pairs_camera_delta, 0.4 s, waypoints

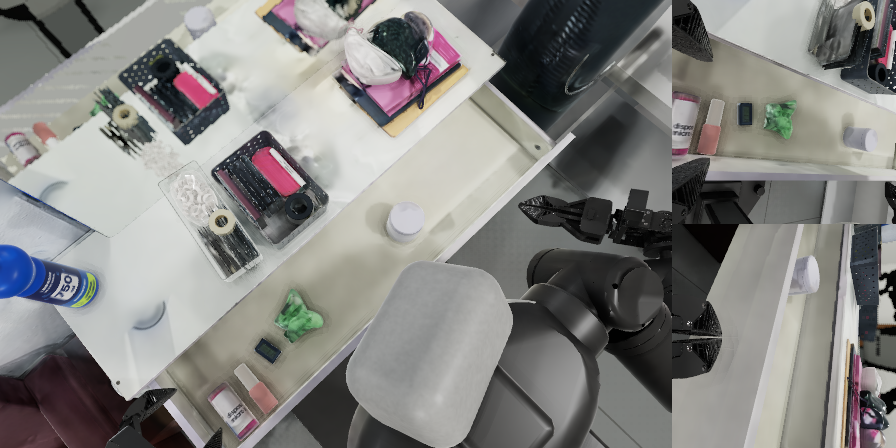R 411 -38 1008, -86 -23 46, 38 -89 25, 0. L -221 299 754, 39 -28 88, 80 57 -17, 92. Camera 880, 0 -27 -96

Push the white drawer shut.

R: position x=-19 y=-18 z=+5 rotation rx=+0.1 ry=-0.1 rz=-0.2 | L: position x=+0 y=+0 z=+0 rotation rx=-0.1 ry=-0.4 rz=-0.1 grip=+1
